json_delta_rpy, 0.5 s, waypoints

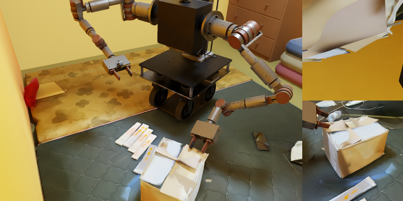R 441 -51 488, 23 92 -32, 97 -25 0, 72. L 442 479 254, 86 8 -50, 8 95 30, 72. Camera 1320 938 1210, -62 -55 -56, -66 75 0

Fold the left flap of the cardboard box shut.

{"right": {"position": {"x": 0.3, "y": 0.0, "z": 0.0}}, "left": {"position": {"x": 3.6, "y": -4.2, "z": 5.6}, "rotation": {"roll": -0.6, "pitch": -0.3, "yaw": -0.9}}}
